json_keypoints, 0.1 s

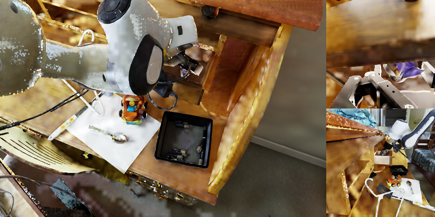R 734 -119 191, 53 -15 -83, 5 99 -15, 61. Camera 373 -328 700, 35 30 -89, 64 -76 -1
{"arm": {"points": [670.2, -100.8, 291.5, 731.8, -158.7, 197.2, 736.0, -79.0, 185.5]}}

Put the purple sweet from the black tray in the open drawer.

{"arm": {"points": [666.6, -99.4, 301.6, 728.1, -157.3, 207.3, 732.2, -77.8, 195.6]}}
